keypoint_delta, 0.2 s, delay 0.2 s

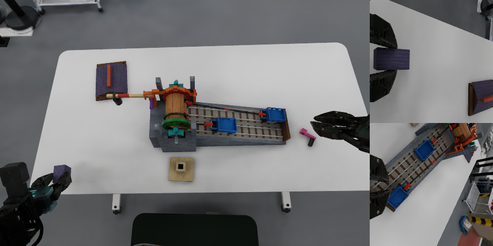R 335 647 272, -54 68 51, 71 3 70, 14. L -420 781 159, -8 77 63, 99 0 11, 36. Camera 860, -3 92 39, 100 4 0

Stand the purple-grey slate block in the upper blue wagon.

R511496477509501512520500513 L501497504464497500535497508
